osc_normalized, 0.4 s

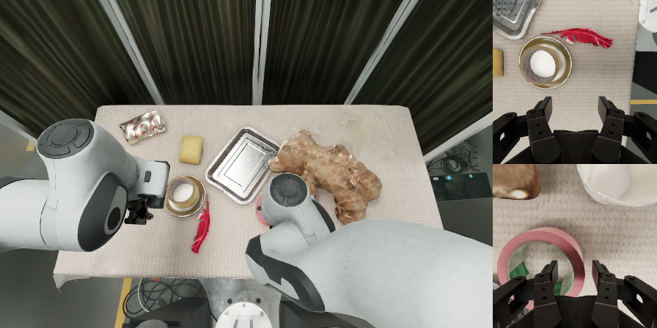R 350 -77 44, 1 0 -100, -100 -4 -1, 42. L 352 240 212, -2 1 -100, -100 -1 2, 56. Camera 204 -8 838, 38 2 -92, 4 -100 -1

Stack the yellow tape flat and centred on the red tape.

[0.001, -0.001, 0.201, 0.000, 0.000, 0.000, 0.01, 0.107, -0.058, -0.280, -0.003, -0.020, 0.013, -0.32]
